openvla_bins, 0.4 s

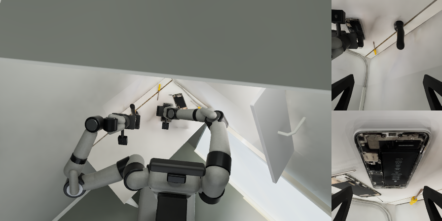R 13 8 1354, 5 -2 100, -99 -12 5, 89. L -186 46 1022, 8 -7 99, -99 -9 7, 89. Camera 1245, 2 -47 -88

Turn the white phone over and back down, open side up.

127 124 135 128 127 126 253 128 128 128 128 128 128 252
